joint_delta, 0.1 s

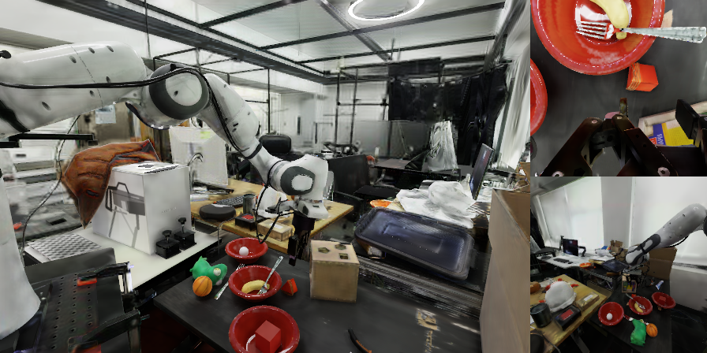R joints 7 68 -12 -67 16 124 56, 695 3 118, -17 5 -98, 89 43 -13, 54. Camera 164 -563 564, 57 80 -21, 82 -58 1

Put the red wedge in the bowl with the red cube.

R499550501541503515517501
